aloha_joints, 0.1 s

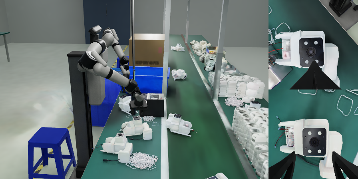R joints -50 83 -71 -116 0 -3 -56, 308 -244 148, -12 30 -95, 95 32 -1, 58. L joints -52 96 -93 -141 -30 -8 -42, 167 150 155, -9 -35 -93, -74 65 -17, 0. Camera 440 -1755 870, -9 93 -34, 99 10 0
[-0.915, 1.681, -1.631, -2.465, -0.528, -0.138, -0.725, 0.00, -0.873, 1.449, -1.245, -2.022, -0.006, -0.060, -0.985, 0.65]

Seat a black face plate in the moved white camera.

[-0.901, 1.684, -1.643, -2.451, -0.548, -0.142, -0.703, 0.00, -0.873, 1.449, -1.245, -2.022, -0.006, -0.060, -0.985, 0.65]
